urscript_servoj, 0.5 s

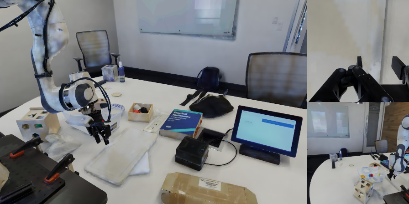R joints 18 43 -18 -139 -22 181 24, 429 -25 63, 0 -20 -98, -4 98 -20, 53. Camera -61 -625 642, 76 47 -45, 52 -86 -3
servoj([0.3146, 0.7508, -0.3103, -2.4306, -0.3875, 3.1531, 0.4133])
rq_move(100)

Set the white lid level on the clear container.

servoj([0.2983, 0.8598, -0.2945, -2.3670, -0.3687, 3.2142, 0.4169])
